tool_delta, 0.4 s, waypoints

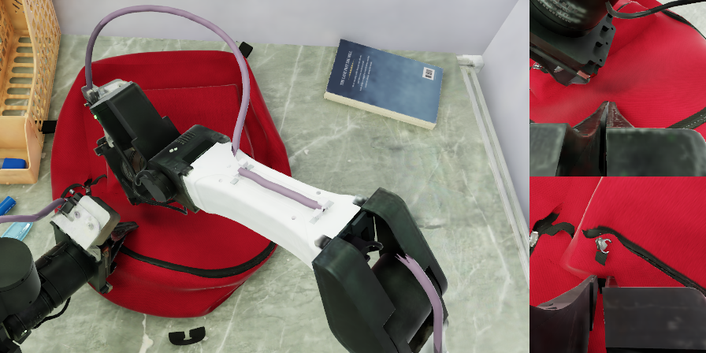R -113 699 389, -41 78 48, 77 1 64, 8. L -105 665 298, 60 16 78, 79 1 -61, 0. Camera 760, 10 86 51, 99 -12 0

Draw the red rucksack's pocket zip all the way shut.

R482574473513473478492 L471502492500488499500
